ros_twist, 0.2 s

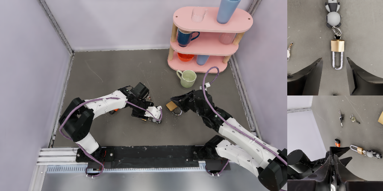R 235 -114 195, 75 44 -48, -34 -36 -87, 5. L 210 45 67, -9 -46 -88, -92 39 -11, 43. Camera -171 15 975, 48 3 -88, -1 -100 -4

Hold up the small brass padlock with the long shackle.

right_twist: {linear: {x: 0.000, y: 0.000, z: 0.000}, angular: {x: 0.00, y: 0.00, z: 0.00}}
right_gripper: {position: 0.006}
left_twist: {linear: {x: -0.010, y: -0.035, z: -0.028}, angular: {x: 0.07, y: 0.07, z: 0.02}}
left_gripper: {position: 0.043}
